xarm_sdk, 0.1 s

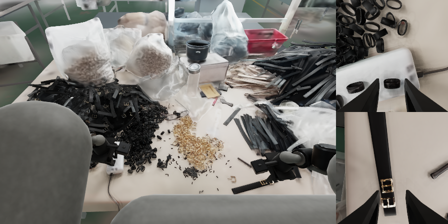R 340 -329 48, -3 15 -99, 99 15 0, 32. L 401 285 53, -4 -21 -98, -99 15 0, 32. Base. Camera 63 61 690, 70 0 -72, 0 -100 1
right.set_servo_cartesian([339.7, -329.1, 48.3, -179.7, -8.7, 98.8])
right.set_gripper_position(307)
left.set_servo_cartesian([401.0, 284.7, 52.6, 179.8, -12.3, -98.4])
left.set_gripper_position(300)
base.move(0.0, 0.0, 0.0)

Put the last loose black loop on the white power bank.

right.set_servo_cartesian([371.6, -294.3, 63.6, -179.9, -8.6, 88.5])
right.set_gripper_position(356)
left.set_servo_cartesian([415.4, 280.1, 75.6, 180.6, -11.9, -94.5])
left.set_gripper_position(248)
